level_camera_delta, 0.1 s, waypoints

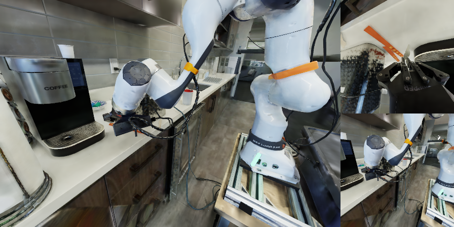R -227 282 527, -43 71 56, -79 0 -61, 12. Camera 354, 2 40 91, 100 -5 0

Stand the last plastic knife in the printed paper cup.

R480449536498477478488
